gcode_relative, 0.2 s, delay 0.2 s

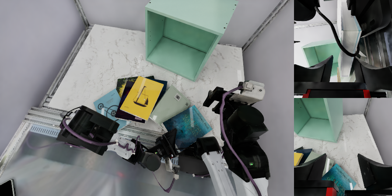R 194 -301 250, 98 -6 -21, -7 -100 -3, 81. L 50 -167 62, 64 -74 -21, -11 18 -98, 51. Camera -93 -68 717, 41 9 -91, 21 -98 0

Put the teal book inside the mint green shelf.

T1 G91 G1 X0.0 Y0.0 Z0.0 A0.0 B0.0 C0.0 S80.5
T2 G91 G1 X0.0 Y0.3 Z0.2 A0.0 B0.0 C0.1 S11.3
